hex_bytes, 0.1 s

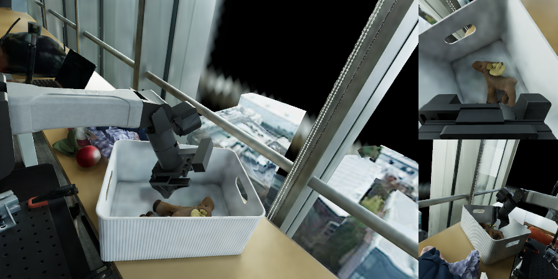R -10 427 461, 46 89 7, -18 17 -97, 52. Camera 537, 12 48 87, 97 -23 0

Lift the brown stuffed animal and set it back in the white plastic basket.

7D28178747E27DE7F6496
